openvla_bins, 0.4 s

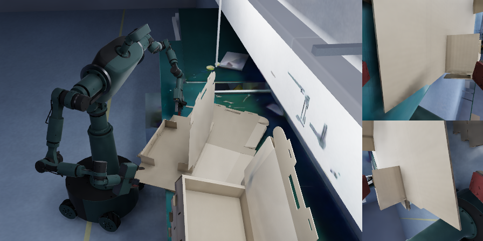R -213 287 1746, 53 7 84, -32 94 13, 86. L -21 -50 2245, -5 92 -38, -18 -38 -91, 86. Camera 1277, 0 -83 -56

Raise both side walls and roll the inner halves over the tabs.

134 118 134 128 128 128 255 126 132 117 128 127 128 254
